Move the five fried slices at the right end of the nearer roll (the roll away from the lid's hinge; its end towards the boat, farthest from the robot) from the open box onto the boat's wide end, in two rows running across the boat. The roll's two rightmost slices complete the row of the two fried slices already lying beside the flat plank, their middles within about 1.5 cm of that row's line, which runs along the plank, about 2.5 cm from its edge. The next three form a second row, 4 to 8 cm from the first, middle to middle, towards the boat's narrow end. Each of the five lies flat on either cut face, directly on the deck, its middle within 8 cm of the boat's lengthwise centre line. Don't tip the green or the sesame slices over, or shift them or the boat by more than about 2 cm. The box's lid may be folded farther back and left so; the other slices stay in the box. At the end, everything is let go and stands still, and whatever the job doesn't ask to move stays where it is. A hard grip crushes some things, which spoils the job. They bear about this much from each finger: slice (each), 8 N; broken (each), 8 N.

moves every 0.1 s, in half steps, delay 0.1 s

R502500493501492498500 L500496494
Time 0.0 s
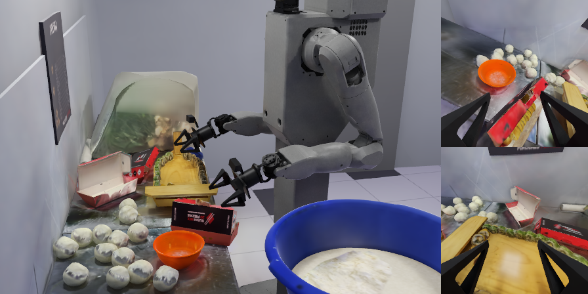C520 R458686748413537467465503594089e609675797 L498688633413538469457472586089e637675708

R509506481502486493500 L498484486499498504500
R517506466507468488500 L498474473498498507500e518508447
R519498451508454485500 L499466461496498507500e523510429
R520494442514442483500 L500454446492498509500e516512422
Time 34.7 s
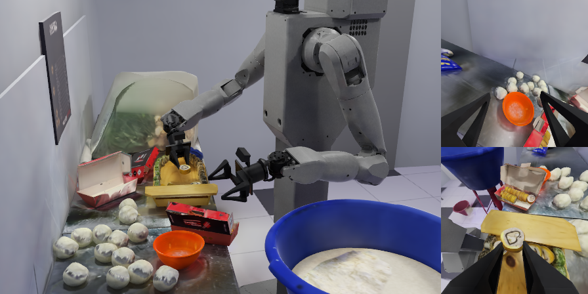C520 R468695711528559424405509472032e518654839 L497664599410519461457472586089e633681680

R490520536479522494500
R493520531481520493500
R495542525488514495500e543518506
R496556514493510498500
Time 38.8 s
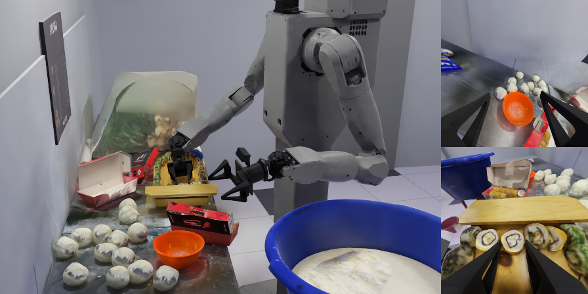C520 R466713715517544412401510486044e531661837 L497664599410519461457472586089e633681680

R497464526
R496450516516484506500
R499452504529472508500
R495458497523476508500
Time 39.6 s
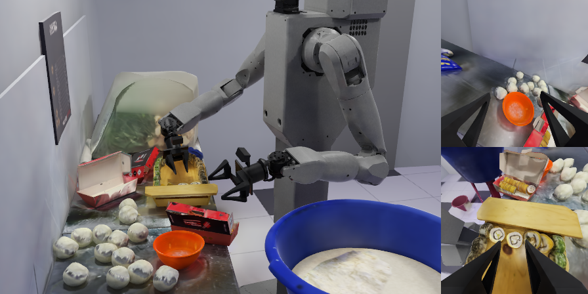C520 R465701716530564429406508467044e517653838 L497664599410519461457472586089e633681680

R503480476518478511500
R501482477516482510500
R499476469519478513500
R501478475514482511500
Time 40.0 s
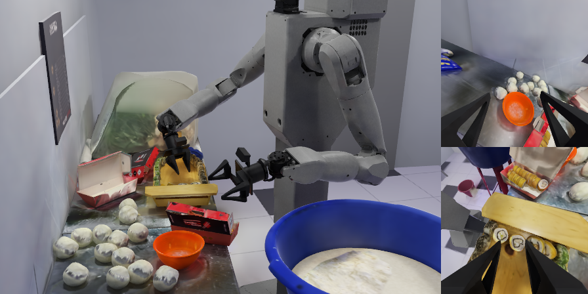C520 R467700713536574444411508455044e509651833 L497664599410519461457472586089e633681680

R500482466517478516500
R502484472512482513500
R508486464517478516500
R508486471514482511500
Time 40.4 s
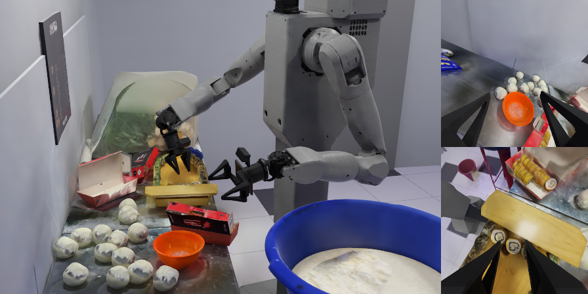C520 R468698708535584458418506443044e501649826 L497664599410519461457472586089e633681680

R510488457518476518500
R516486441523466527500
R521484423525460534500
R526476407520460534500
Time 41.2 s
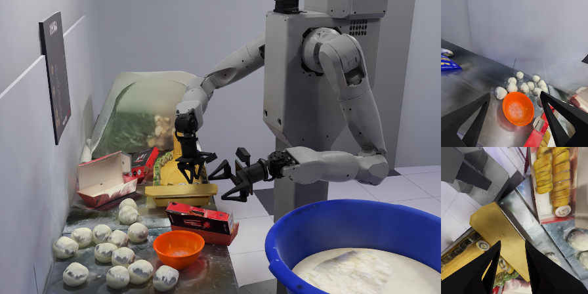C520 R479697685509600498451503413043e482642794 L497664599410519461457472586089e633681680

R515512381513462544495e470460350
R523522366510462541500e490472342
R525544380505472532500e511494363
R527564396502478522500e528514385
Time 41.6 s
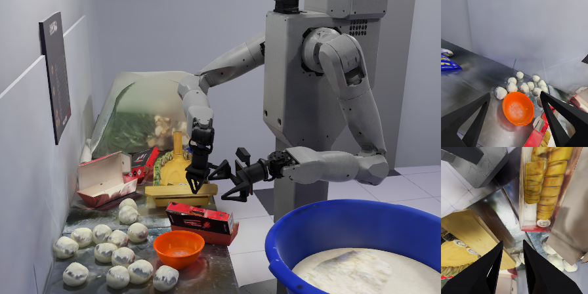C520 R480700667485599505469500405036e477637772 L497664599410519461457472586089e633681680

R534572431503488511500e537530422
R538566466
R532552488
R523542493
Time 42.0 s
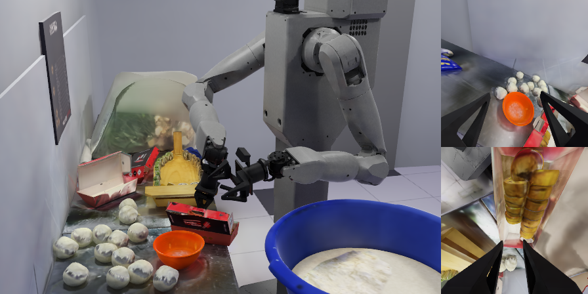C520 R487712654477597504476499403036e482641758 L497664599410519461457472586089e633681680

R515534495
R517528493e526530496
R511516495e521524500
R506508498
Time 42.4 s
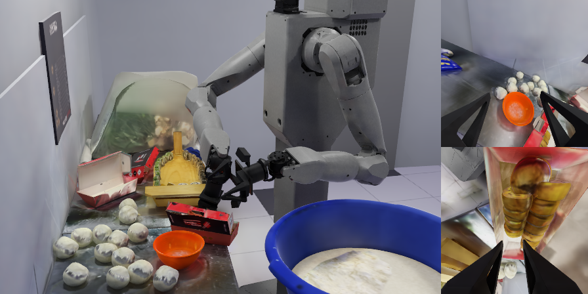C520 R489718653476597505476499403036e486644756 L497664599410519461457472586089e633681680

R507506504
R503504503
hold
hold
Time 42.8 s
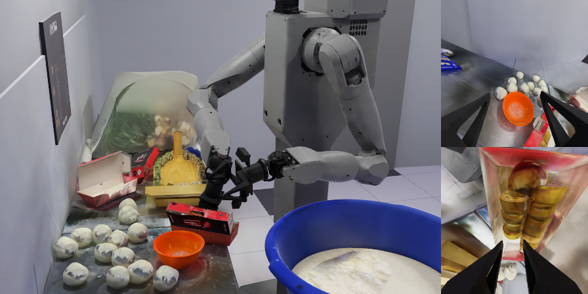C520 R489719653477597505476499403036e487646756 L497664599410519461457472586089e633681680

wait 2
R499506502
R499512504
R499518504
R503522503
R501520504e519522507
R502518501e519524507
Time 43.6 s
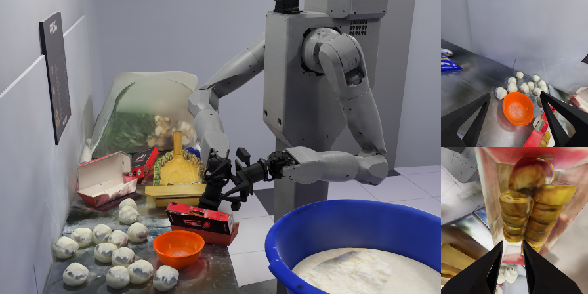C520 R489721654477597505476499403036e488647756 L497664599410519461457472586089e633681680

R507522502
R504518501
R501512504
R501510502
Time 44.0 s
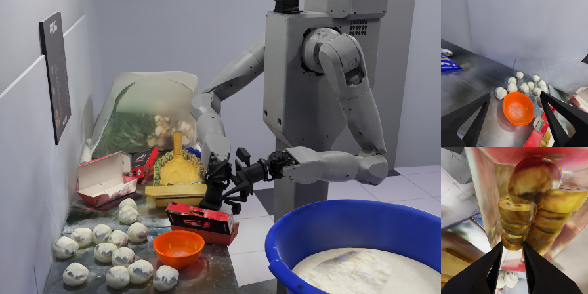C520 R489724654477597505475499403036e491650757 L497664599410519461457472586089e633681680

R501512502
R501510502e511512503
R502506501e511512503
R505506503
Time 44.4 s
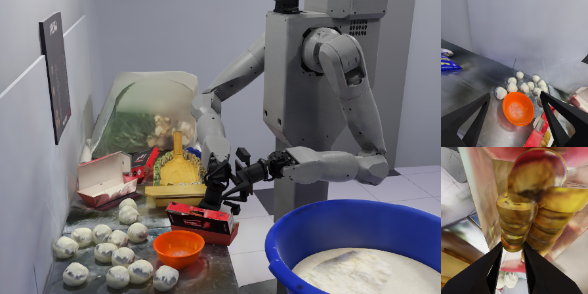C520 R489725654477597505475499403036e491651757 L497664599410519461457472586089e633681680

R503504503
R502504501
R502502501
R502504501
R502504501
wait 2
R502502501499500498495
R501502502499500498495
R500500500500500500495
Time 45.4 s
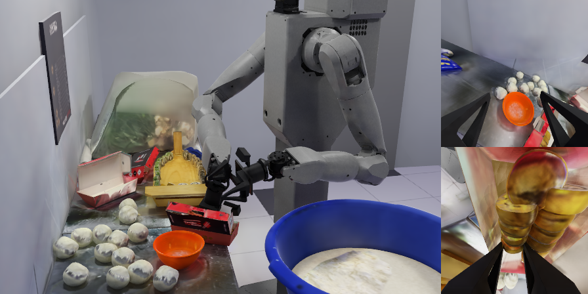C520 R489726654477597504475499403033e492652757 L497664599410519461457472586089e633681680

hold
hold
hold
R500498500500500500495
R500498500500500500495
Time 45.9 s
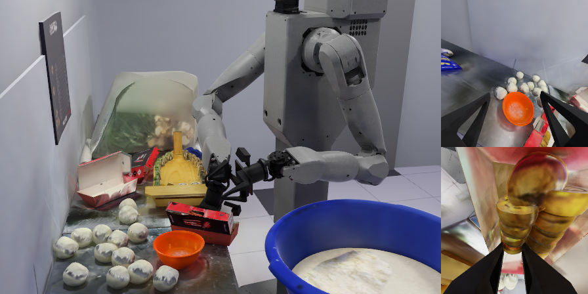C520 R489726654477597504476499403030e492652757 L497664599410519461457472586089e633681680

R500498500500500500495
R500498500500500500509
hold
R491496497
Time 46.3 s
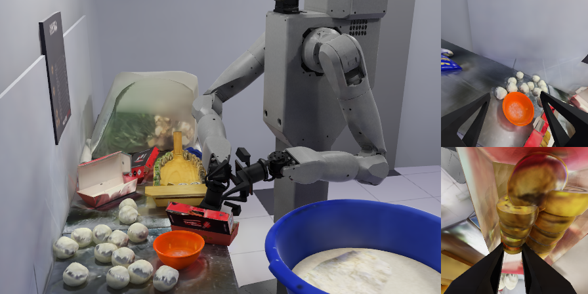C520 R489726654477597504476499403030e492652757 L497664599410519461457472586089e633681680

R480494496
R476490497
R475486499
R477476501
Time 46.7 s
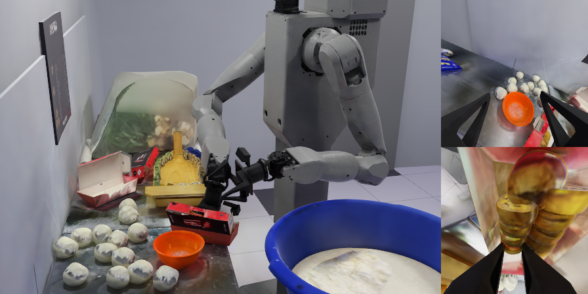C520 R489726654478598505476500403030e492652757 L497664599410519461457472586089e633681680

R482468501
R485448500
R489428499
R488414514496506493500
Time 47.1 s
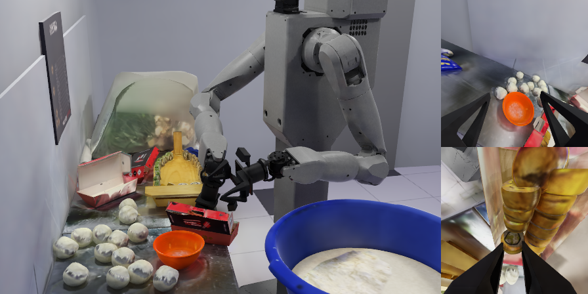C520 R486720656478597507476502403030e489649759 L497664599410519461457472586089e633681680

R485410527494512485500
R483420561491520476500
R483434584488526468500e464474605
R482450599486532460500e473478627
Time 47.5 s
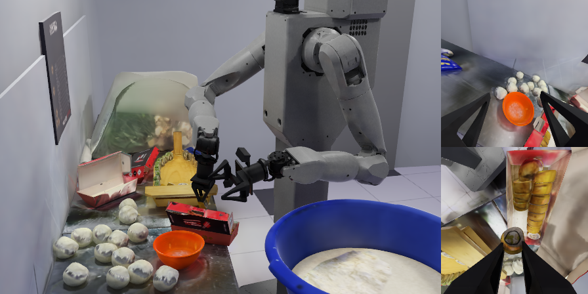C520 R486703662493600503467501405030e484645768 L497664599410519461457472586089e633681680

R480458606485536458500
R475462604481540456500e512504647
R481476606476540455500e529512652
R481490610474540454500e544516656
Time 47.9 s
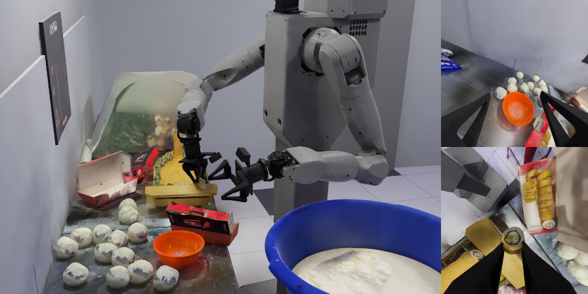C520 R482693677519598491449502414030e483644790 L497664599410519461457472586089e633681680

R481496610471542452500e563522656
R480504608472542454500e576524649
R482506580479530471500e559516606
R487510575479528473500e560514595
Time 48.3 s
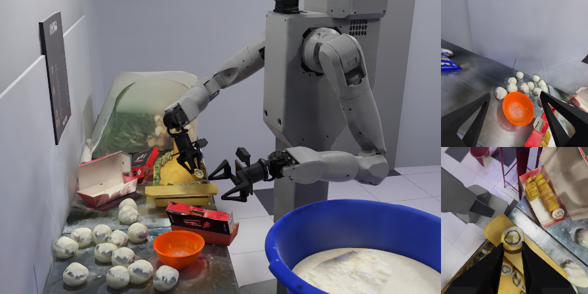C520 R479692693539587469431505427030e491647813 L497664599410519461457472586089e633681680

R496508549486518481500
R496514551484518482500
R497510539485516486500
R486504550481522485500
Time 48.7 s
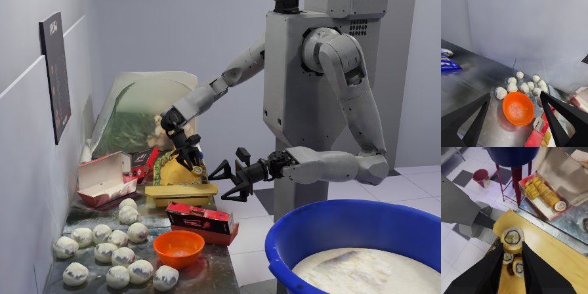C520 R479693703546575453423508437030e500648827 L497664599410519461457472586089e633681680

R488510550486518488500
R491516559483518484500
R492516550486514488500
R490516557483520486500
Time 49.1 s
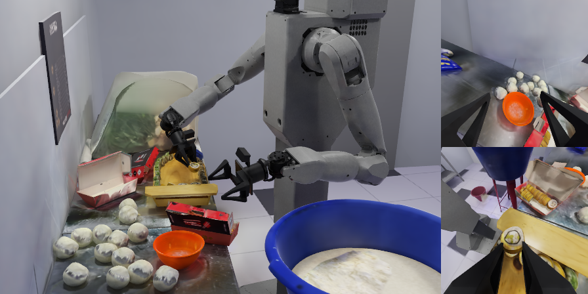C520 R477693712547563438417508445030e508648837 L497664599410519461457472586089e633681680

R488516552486518489500
R482524566484520488500
R484538578480522487500
R490552564484516490500
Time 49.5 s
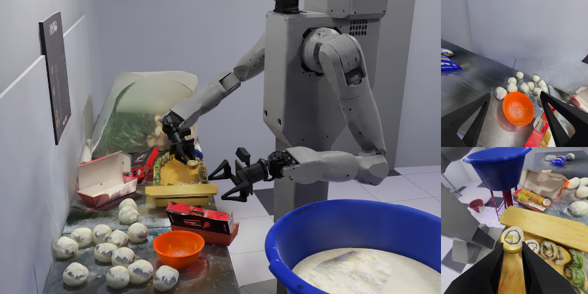C520 R474695722543549425411508454030e516646846 L497664599410519461457472586089e633681680

R500570548496508495500e536516508
R501550516e521520492
R501522496
R494502493
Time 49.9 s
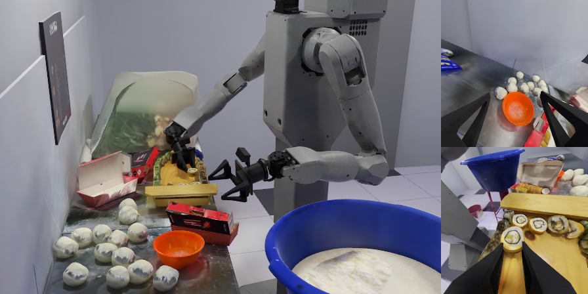C520 R475707731541545421409512460030e523648849 L497664599410519461457472586089e633681680

R491496498
R492496500
R492496500
R492496500
R494496500
R494498500
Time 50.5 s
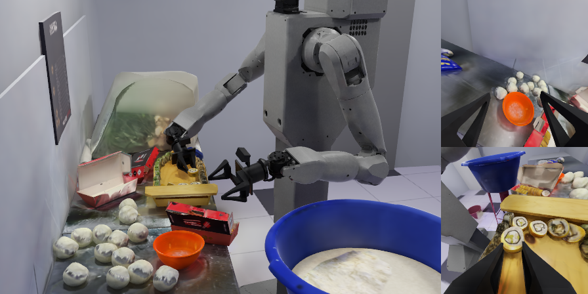C520 R475707730541544420409511459030e523649848 L497664599410519461457472586089e633681680

hold
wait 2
R500506500
R501512502
R501520504
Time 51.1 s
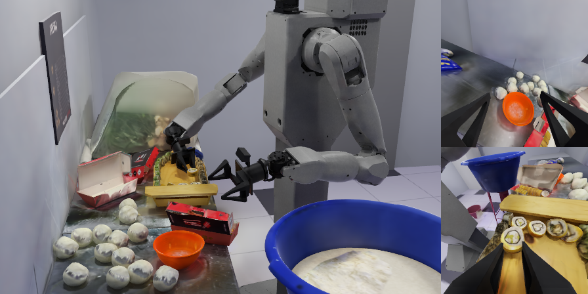C520 R474707730541544420409510459030e523649848 L497664599410519461457472586089e633681680

R502524501
R504520499
R504518499
R506518500
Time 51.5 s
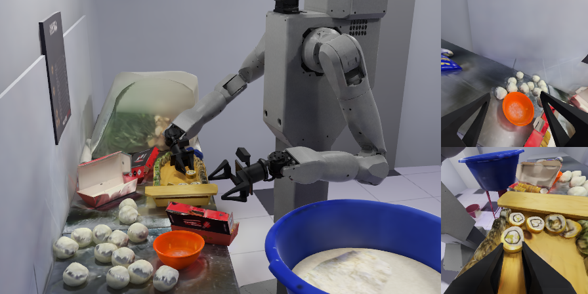C520 R473709730540544420409509460030e523649847 L497664599410519461457472586089e633681680

R506520500
R506514500
R506512500
R506512500
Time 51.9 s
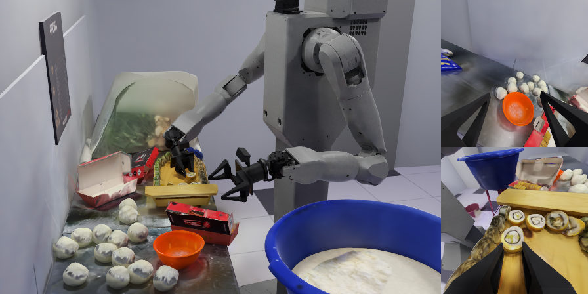C520 R473711731540544420409509460030e523650847 L497664599410519461457472586089e633681680

R506510498501500498515
R506506498501500498515
R504504499499500498509
R504504499
